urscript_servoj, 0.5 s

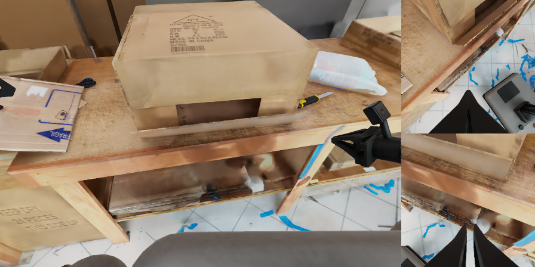R joints 43 53 58 -140 47 38 -44, 436 -316 131, 71 49 -51, 57 -82 0, 7. L joints 60 85 131 -123 39 80 -99, 327 362 373, 55 -37 -75, -57 -82 -1, 0. Torso joints 708. Base. Camera 64 59 540, 70 1 -71, 0 -100 -1
servoj([0.7447, 0.9212, 1.0043, -2.4481, 0.8179, 0.6672, -0.7763]) # right
rq_move(236) # right
servoj([1.0398, 1.4815, 2.2843, -2.1527, 0.6731, 1.3956, -1.7325]) # left
rq_move(255) # left
set_torso([0.708])
set_base([0.000, 0.000, 0.0000])

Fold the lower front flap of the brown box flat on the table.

rq_move(237) # right
set_base([0.003, -0.021, 0.0196])
